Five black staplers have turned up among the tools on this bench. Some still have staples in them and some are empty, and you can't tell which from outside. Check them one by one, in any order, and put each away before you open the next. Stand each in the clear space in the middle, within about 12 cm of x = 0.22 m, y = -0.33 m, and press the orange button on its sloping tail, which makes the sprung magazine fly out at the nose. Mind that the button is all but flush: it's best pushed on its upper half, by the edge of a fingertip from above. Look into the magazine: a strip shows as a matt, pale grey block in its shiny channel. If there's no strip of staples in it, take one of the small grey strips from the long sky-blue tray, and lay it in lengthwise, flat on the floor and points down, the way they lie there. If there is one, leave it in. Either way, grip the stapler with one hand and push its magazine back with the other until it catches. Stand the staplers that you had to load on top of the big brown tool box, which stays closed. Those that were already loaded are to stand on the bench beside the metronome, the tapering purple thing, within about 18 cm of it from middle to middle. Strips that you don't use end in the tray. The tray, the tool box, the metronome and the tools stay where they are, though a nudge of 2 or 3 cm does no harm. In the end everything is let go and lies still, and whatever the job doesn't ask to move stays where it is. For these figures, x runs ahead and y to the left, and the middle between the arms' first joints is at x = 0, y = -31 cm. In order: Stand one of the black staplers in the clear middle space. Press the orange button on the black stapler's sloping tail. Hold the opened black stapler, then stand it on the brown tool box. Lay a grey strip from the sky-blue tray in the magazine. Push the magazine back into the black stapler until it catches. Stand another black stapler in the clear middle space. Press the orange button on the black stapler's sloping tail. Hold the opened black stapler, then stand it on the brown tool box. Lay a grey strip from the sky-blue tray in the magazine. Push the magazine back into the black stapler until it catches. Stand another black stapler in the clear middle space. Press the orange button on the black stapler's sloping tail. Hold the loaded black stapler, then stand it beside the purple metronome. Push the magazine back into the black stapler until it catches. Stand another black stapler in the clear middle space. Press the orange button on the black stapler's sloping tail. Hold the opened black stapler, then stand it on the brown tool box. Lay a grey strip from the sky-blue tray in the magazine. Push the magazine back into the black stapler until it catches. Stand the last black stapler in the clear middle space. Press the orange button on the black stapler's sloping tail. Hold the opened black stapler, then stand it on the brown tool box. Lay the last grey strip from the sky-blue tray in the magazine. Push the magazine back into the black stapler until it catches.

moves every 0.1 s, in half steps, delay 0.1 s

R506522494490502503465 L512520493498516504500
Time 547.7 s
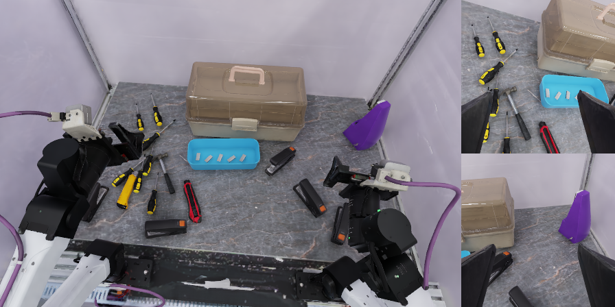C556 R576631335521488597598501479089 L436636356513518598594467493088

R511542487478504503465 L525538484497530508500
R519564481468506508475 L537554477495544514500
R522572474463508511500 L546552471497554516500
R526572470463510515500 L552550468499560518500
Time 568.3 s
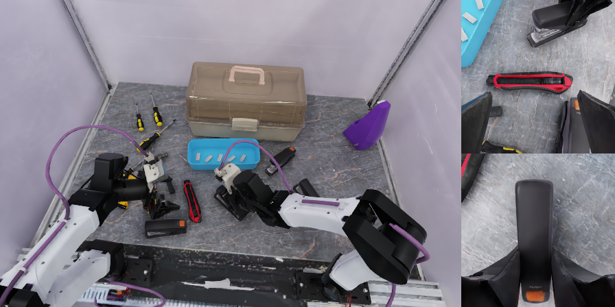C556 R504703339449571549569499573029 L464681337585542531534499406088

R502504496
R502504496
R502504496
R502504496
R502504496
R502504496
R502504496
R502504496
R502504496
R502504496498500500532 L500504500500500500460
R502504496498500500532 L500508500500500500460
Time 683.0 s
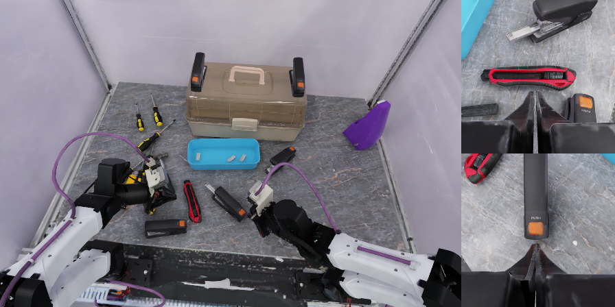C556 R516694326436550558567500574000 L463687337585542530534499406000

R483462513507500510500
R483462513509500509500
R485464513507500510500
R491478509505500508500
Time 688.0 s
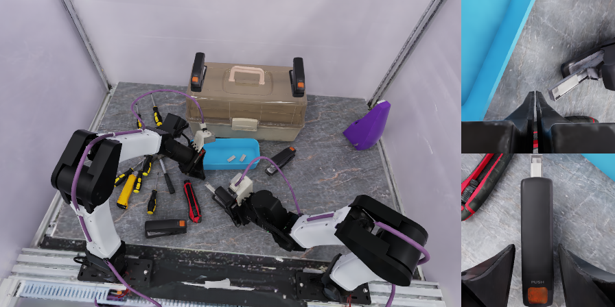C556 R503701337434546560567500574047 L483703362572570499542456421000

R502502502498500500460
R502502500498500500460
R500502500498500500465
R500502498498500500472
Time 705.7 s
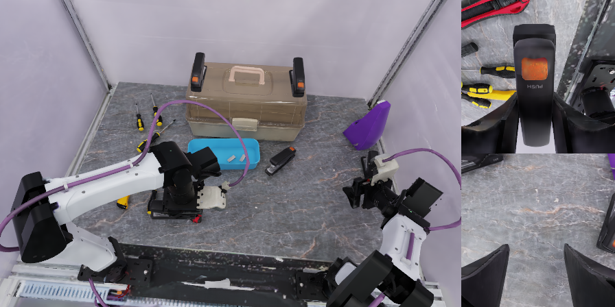C556 R594680345473544585594495533060 L466680323500600500498500400029

R421526459493474513500 L574482525500544502490
R425526463493476513500 L570484521500540500490
R421524459493474513500 L576488525500540500490
R417524456493472513500 L576490525500542500490
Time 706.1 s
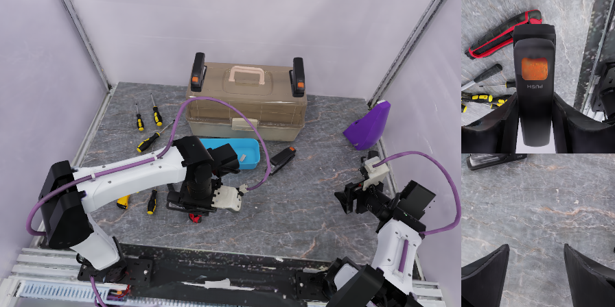C556 R587681341465545582591495541060 L476679327499600500480500402029

R413524452493470513500 L590490530500546500490
R410524450493470513500 L598496529500550500490
R423524457491476513500 L578498521500544500490
R425524457491476513500 L573506519500546500490
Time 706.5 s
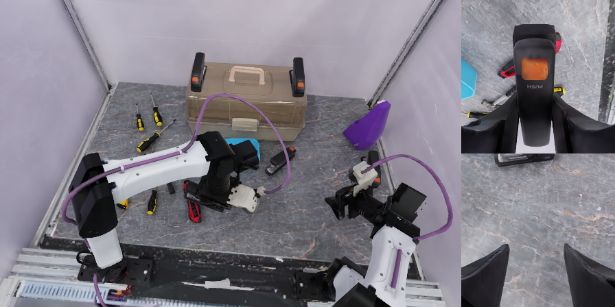C556 R578681337456545578586494551060 L489680333499600500462500407029

R425524455491476513500 L574512521500546500490
R433524458491478513500 L569510519500542500490
R429524455491476513500 L561530514500538500490
R425524453489474513500 L549544507500534500490
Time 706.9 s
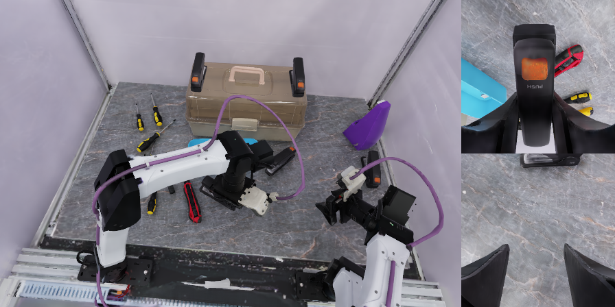C556 R570680334450545574580493559060 L498683336498600500446499416029

R427524455489476513500 L542560505502528498490
R437524458487480513500 L538570503502522496490
R454524465487488513500 L530574500502518498490
R464526468485492513500 L526566498502514498490
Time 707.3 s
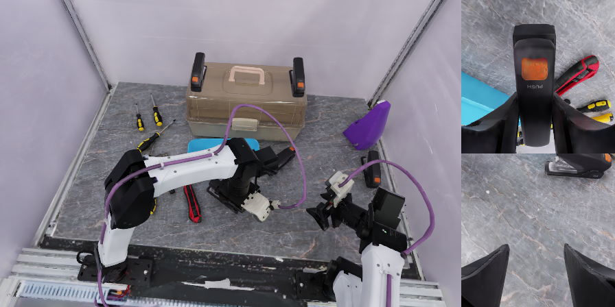C556 R562680330441544568573491568060 L501691338498600500438498422029

R470528472483494513500 L528548500502512496490
R472526474483496513500 L526538498502510496490
R472526474483496511500 L522534497502508498490
R472526474485496511500 L518534495502506498490
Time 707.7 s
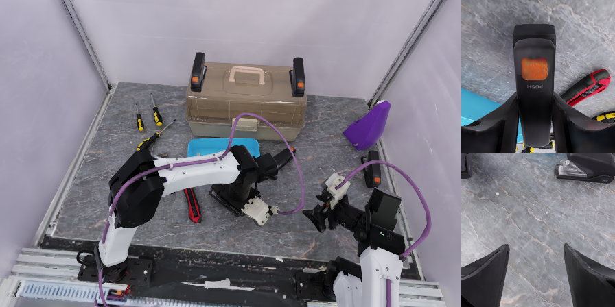C556 R559680329439543566570492571060 L503698338499600500435499424029

R476528474485496509500 L514534493500506500490
R480530475485498509500 L514530493500506500490
R482530477484498507500 L514528493500506500490
R480528477484498507500 L513528491
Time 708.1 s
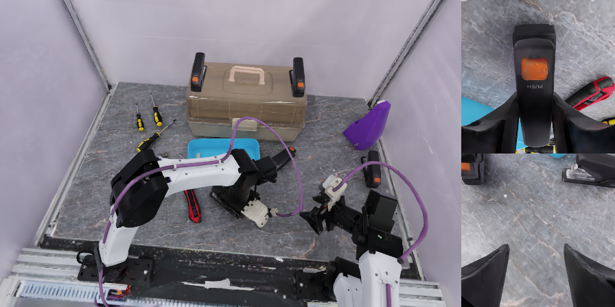C556 R557680327436542564568493573060 L502701338498600500435499424029

R485528479484498507500 L511526491
R489528481484500507500 L511520491
R493528482484500507500 L511516491
R493528482484500507500 L511512491
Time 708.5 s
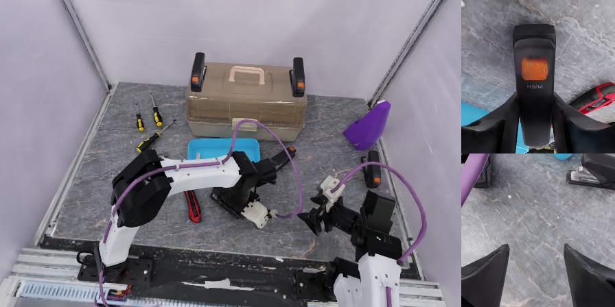C556 R555680327435542563567493574060 L503703338499600500435499424029

R493528482484500507500 L509510491
R491528483484500507500 L509510491
R493526484486500507500 L507510489
R495518488490500505500 L507510491
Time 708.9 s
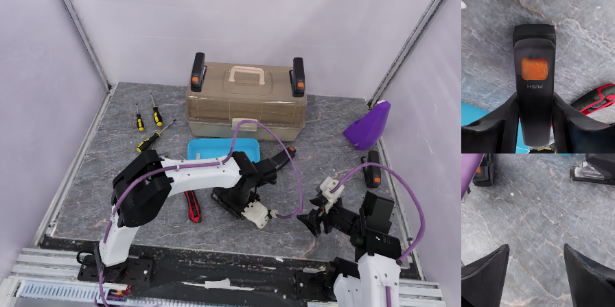C556 R555682325435543562567496574060 L503704338499600500434499425029

R496508494494500502500 L508506493
L506506496
L506506496
L506506496
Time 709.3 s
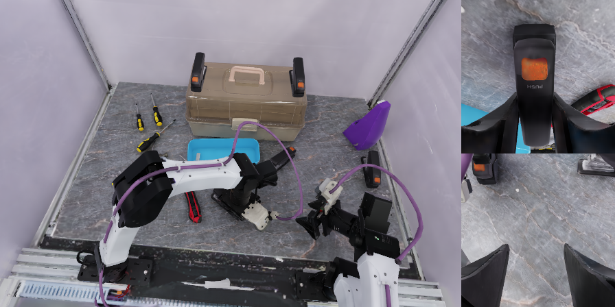C556 R554683324434545560568500574060 L503704338498600501434499425029

L506506496
L504506496
L504506496
L504504498
L504504498
R502498502 L504504498
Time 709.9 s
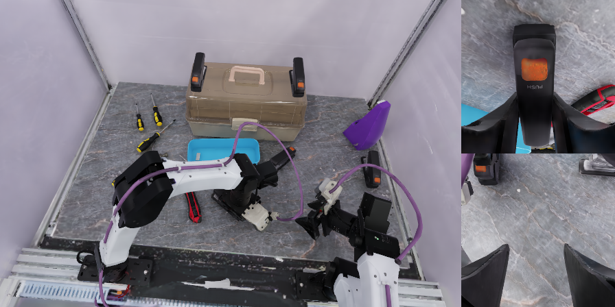C556 R554684324434545560567501574060 L503704338498600501433499426029

L504504498
L502504498
L502504498
L502504498
L502504496
L502504498
R502498502502500500460 L502504498498500498532
R500498502500500500460 L502504498498500500532
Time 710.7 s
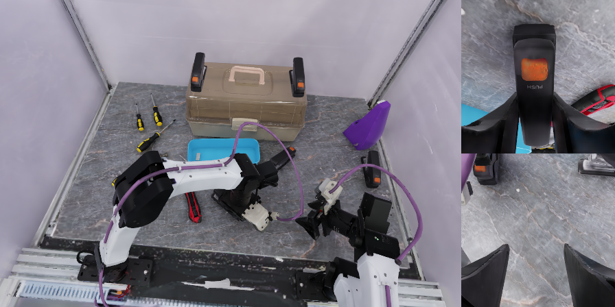C556 R554683324434545560568500574054 L504704338498600501433499426029

R500498502500500500460 L502504498498500500530
R500498502500500500478 L496490504
R500498502500500500483 L495460510506496498500
L495440512506496498500
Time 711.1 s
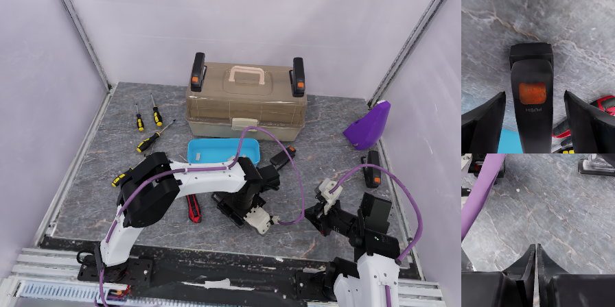C556 R554683324434545560568500574002 L505708336497600498432497427060

R492500503 L495420512506496498500
R484502503 L495400512506496498500
R476502504 L489382511504494494500
R476506504 L478372507500490494500
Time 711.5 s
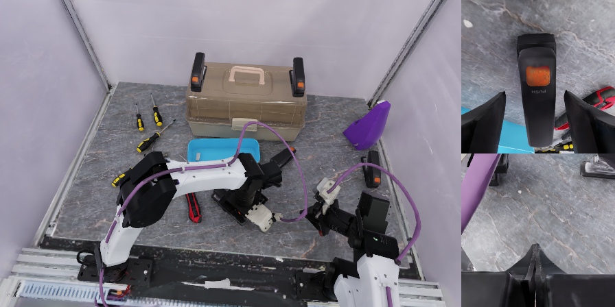C556 R552683324433545559566500575000 L506702337498600498432498427060

R486506505500506502500 L474394504500490496500
R485506509500508502500 L460420501491480489500
R483506509500510500500 L442448502485470483500
R469506510500506500500 L432466503478460475500
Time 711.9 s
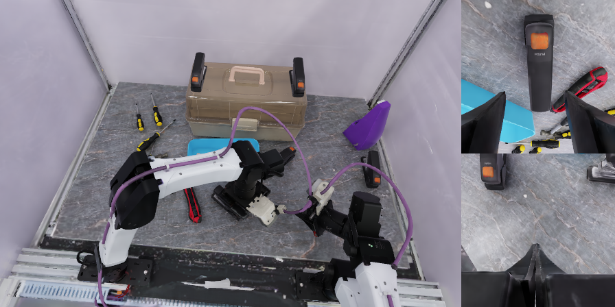C556 R549684324432545559565500576000 L506690336504600497433500426060

R465506512500508500500 L432474503478456471500
R467506518500512502500 L448480500480456465500
R467504520500514502500 L458484499483456461500
R468502524502516502500 L462486501483456457500
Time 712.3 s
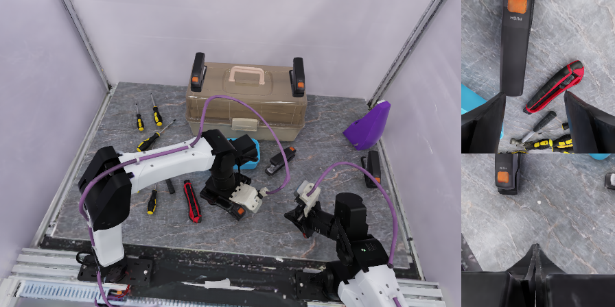C556 R541686323430546555562500578000 L494688336515598487448497415060

R468500524502516502500 L464486502485456455500
R466502526504516502500 L468484506489456453500
R466500526504516502500 L472484506491456453500
R464498529506516504500 L472484506491458453500
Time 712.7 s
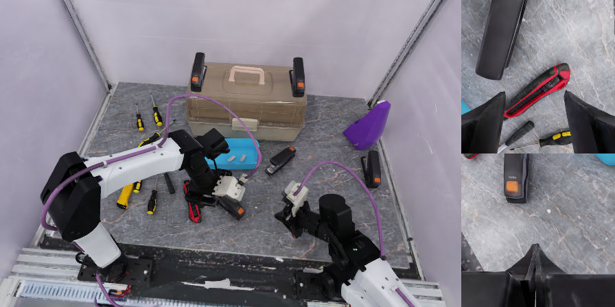C556 R534687323431547555562501578000 L486689335535592484466497406060

R464496529506516504500 L474482508493458452500
R464494529508516505500 L473484510495458452500
R462492529508514505500 L473484510497458452500
R460490529509514507500 L473484510499458450500
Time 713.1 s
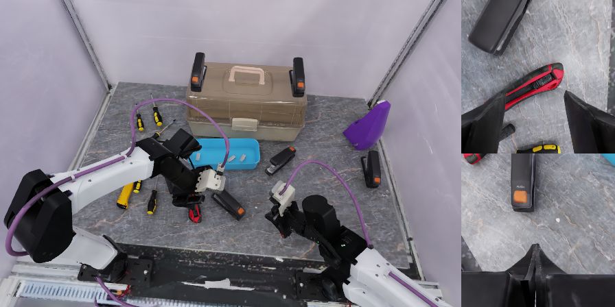C556 R528690324432549555563501577000 L479689335555583490485498401060

R458488527509512507500 L473482512501458450500
R460484527511512507500 L473480514503460450500
R460478527513510509500 L473480514505460450500
R464472529513510511500 L475480516507464453500
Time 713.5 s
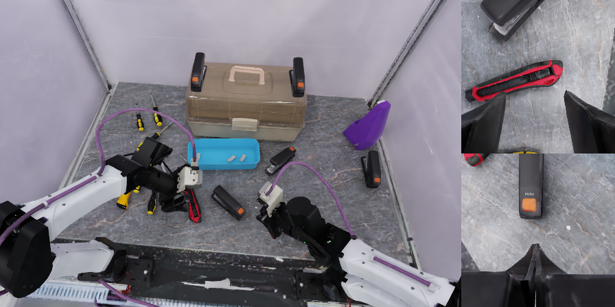C556 R522694324434552554564501577000 L472689335571570503506499400060

R468464528513510513500 L477480514507468457500
R472462528513510513500 L483478513508474463500
R478460526511508513500 L493480513506482472500
R478462524511508511500 L495484510506486478500
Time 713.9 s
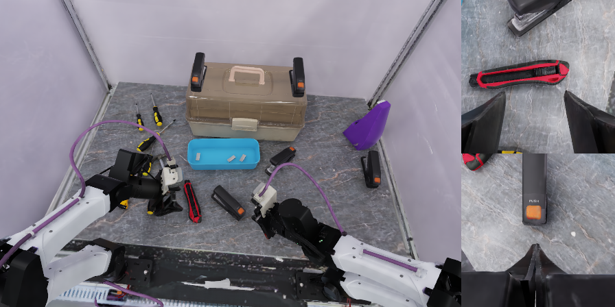C556 R519695325435552556565500576000 L467689336580557517521499402060

R478462524511506511500 L493486509505486480500
R475462522511506511500 L485490509505484480500
R475462522511506511500 L483490509506482478500
R473460522511506511500 L485490509506484478500
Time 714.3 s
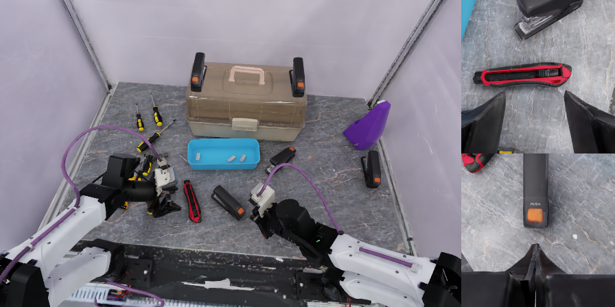C556 R518696325435551556565500576000 L465688336583550524527499404060

R476460524509506511500 L490490507505488484500
R480460523509506511500 L496486506503492488500
R484458523509506511500 L500488506503496492500
R485460521511506511500 L498492506502496494500
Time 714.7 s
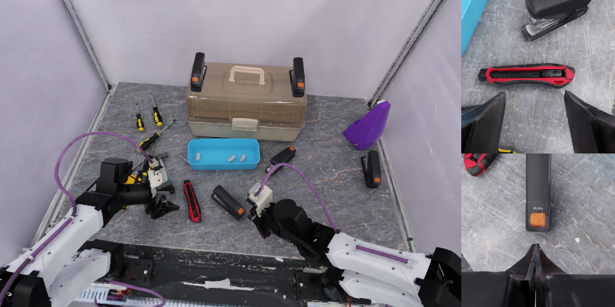C556 R516695325435551556566500576000 L464688336585544528532500405060

R485462521509506509500 L498496504500496494500
R485462519509506509500 L498496504500496494500
R487466517509504509500 L498496504
R491478511507502508500 L498496502
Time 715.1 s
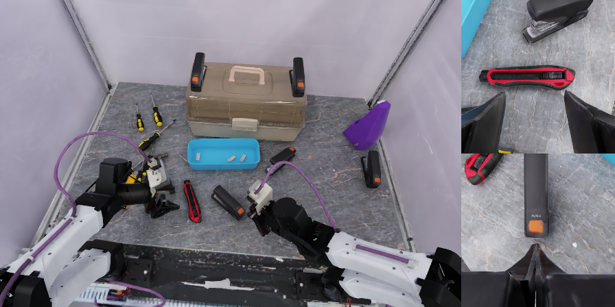C556 R515692327435548559567500574000 L464687337586543529533499406060

R498492504 L498496502
hold
hold
hold
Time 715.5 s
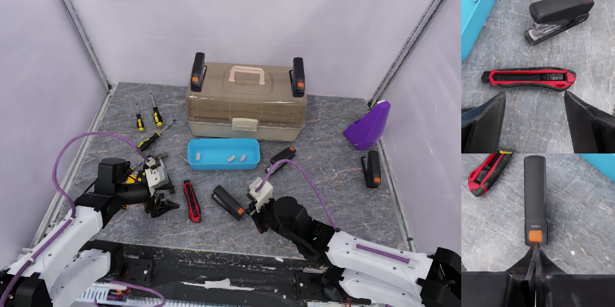C556 R514690328434545560567500574000 L464687337586541530533499406060

R502502498
R502504498
R504504498
R504506498
R502506498
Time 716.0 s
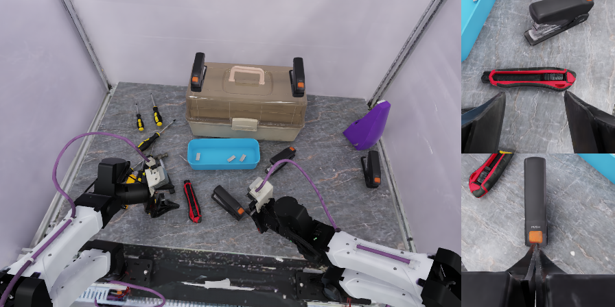C556 R514690328434545560567500574000 L464687337586541530533499406060

R502508498
R502508498
R492510507
R481514517
R473518522
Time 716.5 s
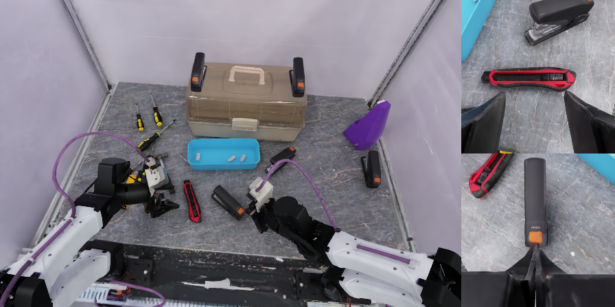C556 R514691328434545560567500574000 L464687337586541530533499406060

R470510526
R470494524504498506500
R473488522509498509500
R479492515509498509500
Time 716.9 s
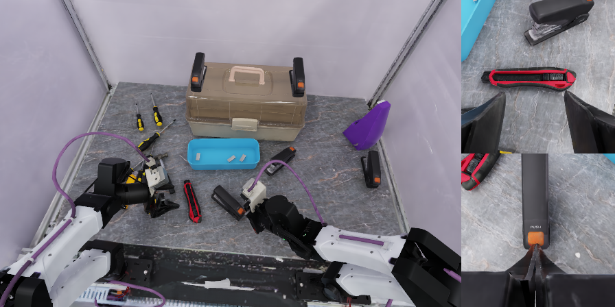C556 R512697329436550558567500574000 L464687337586541530533499406060

R485500513507500508500
R494512504504498504500
R506522496
R513528489
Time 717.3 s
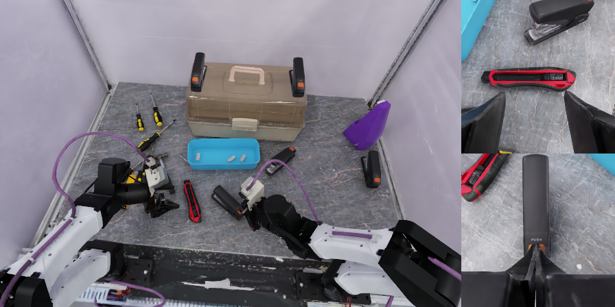C556 R510697331434546560567500574000 L464687337586541530533499406060

R519536485
R517534487
R515532487496498494500
R513528489495500492500
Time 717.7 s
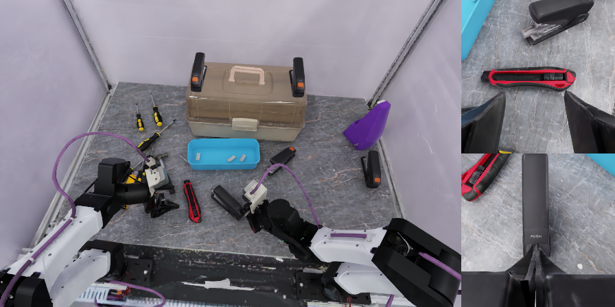C556 R511698331433542561567501574000 L464687337586541530533499406060

R513528489495500490500
R513528489493498490500
R513528491493500490500
R515504487493500490500
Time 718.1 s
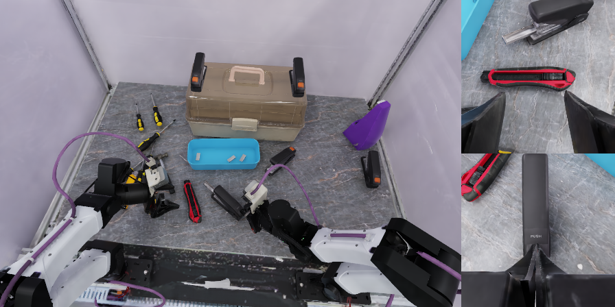C556 R511698331433541561567501574000 L464687337586542530533499406060

R517480485493498490500
R519458483493498490500
R511432489
R500440496
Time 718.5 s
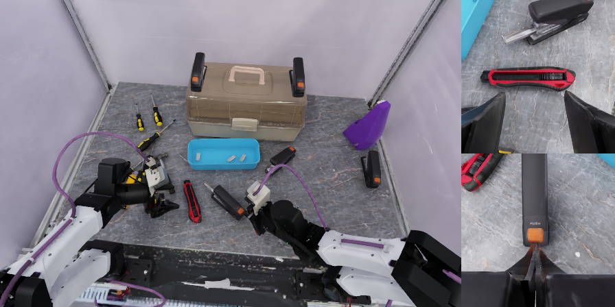C556 R514696328434545560567500574000 L464687337586542530533499406060

R496462500
R498486498
R496488500
R490478505
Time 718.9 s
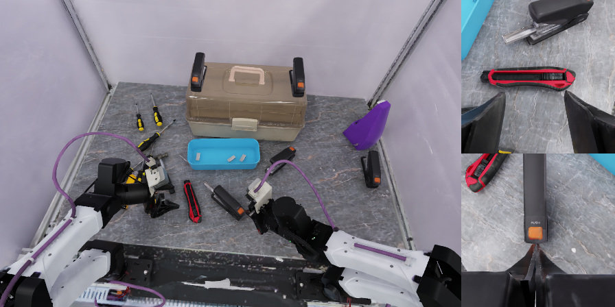C556 R515692327435548559567500574000 L464687337586542530533499406060

R486472507504500506500
R487470509505500508500
R488474507504500506500
R494482506
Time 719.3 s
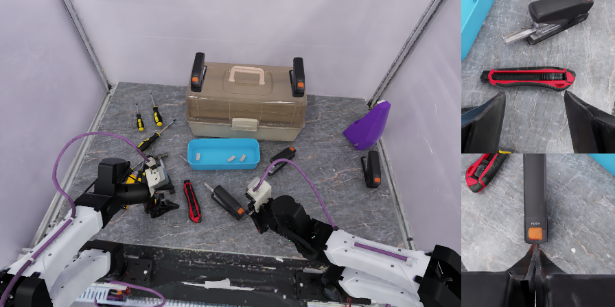C556 R514691328435548559567500574000 L464687337586542530533499406060

R496490502
hold
hold
hold
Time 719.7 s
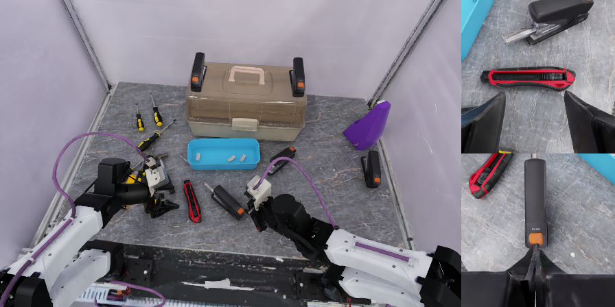C556 R513689328434546560567500574000 L464687337586542530533499406060

R500500500500500500540 L520502523499496508464
R500500500500500500540 L537504544495492516464
R496502504502500502540 L553500569494488522475
R491504509502500504510 L560486592498482524500
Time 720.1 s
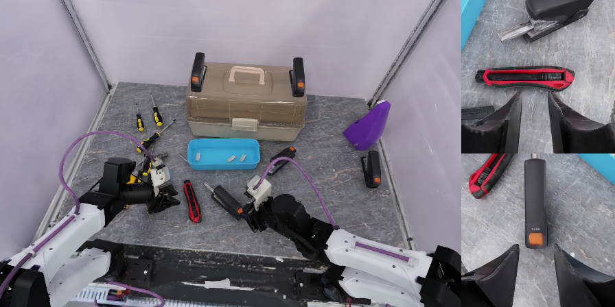C556 R513689328434546560567500574040 L466690337584547526532495405025

R487504511504500504506 L558468610505476522500
R483506513504500506500 L558462612509474521500
R481502515507500508500 L560466610507474522500
R481500517507500508500 L561474604503476522500
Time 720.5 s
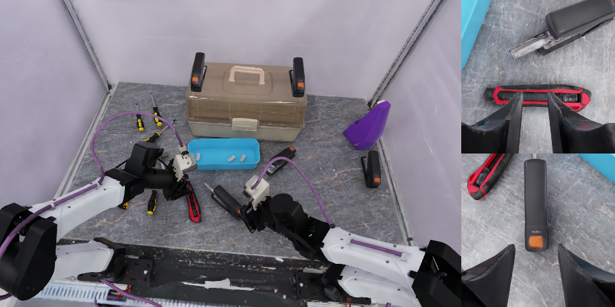C556 R512691329434546560567500574047 L475692348575561527537494407024

R481502519509500507500 L561476600501476522500
R481506519509500509500 L561480594498476522500
R479508519509500509500 L558482586496476522500
R479512519509500509500 L560484582492478523500
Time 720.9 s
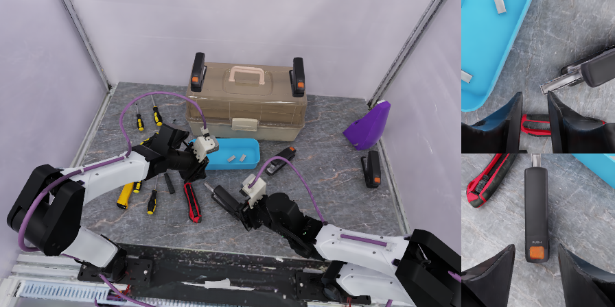C556 R509692332433544560567500574047 L484691362565570531545498411024

R481516519509500509500 L557486576490478525500
R483518519511500509500 L557488574490478525500
R485520519511500509500 L557496568490480525500
R487520517511500509500 L554502562488480523500
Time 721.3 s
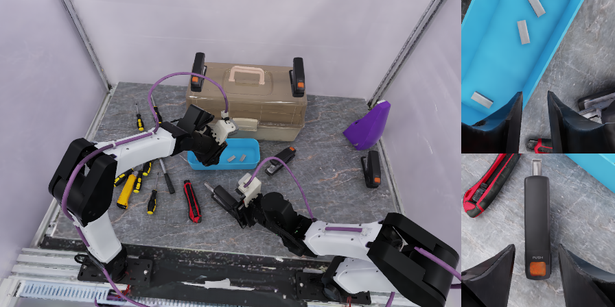C556 R506695335432541561567501574047 L494691375554578531551499414024

R491518515511500507500 L548506553489482521500
R495514512509500507500 L537516536491486517500
R497510510509500507500 L525520520495488512500
R501512508508500505500 L523520512498492506500
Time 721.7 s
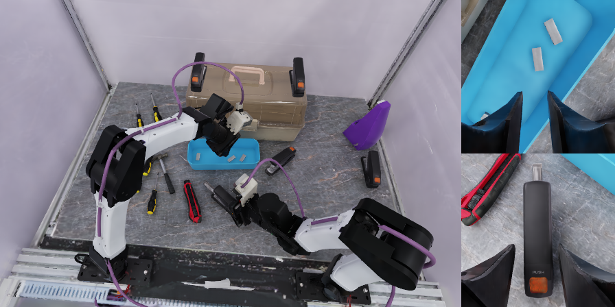C556 R503698337431538562568501574047 L500695383544585529556498417024

R502512504506500504500 L523510512502494504500
R504512502506500502500 L527502516506496500500
R506512500 L529496518508496497500
R506514500 L529494518510496495500
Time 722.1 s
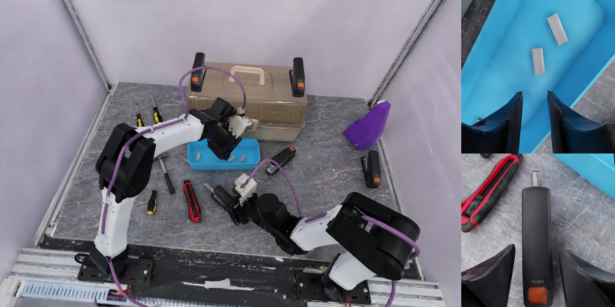C556 R502698338431535563568501574047 L500701383540588526558498418024

R508516497 L531494520510496495500
R508516497504498500500 L534494522512496495500
R506516500 L534496522512496495500
R508516499 L534492522512496495500
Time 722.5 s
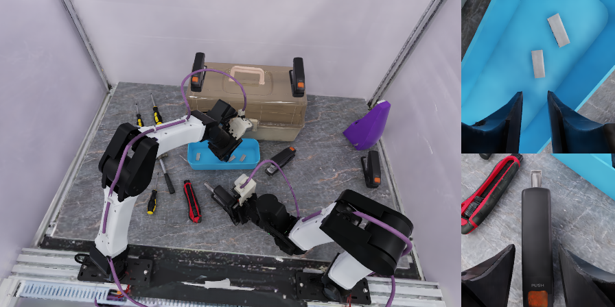C556 R501699339430534563568501574047 L500704383539588525558497419024

R510512497 L532486522512496493500
R510508495 L529480520512498493500
R510508495 L529478520512498493500
R510510493 L529478518512498493500
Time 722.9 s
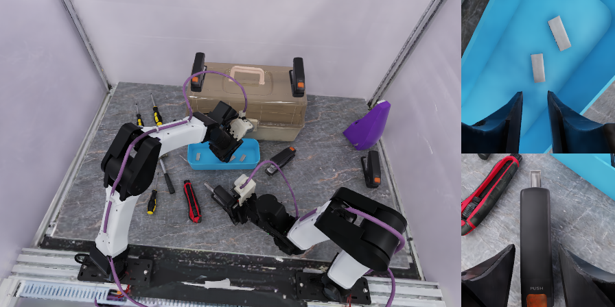C556 R501700339430533564568501573047 L501705383539588525558497419024

R510512493 L529478518512498493500
R510512493 L527478518510498493500
R508508495 L519482515508498495500
R504502500 L509490509
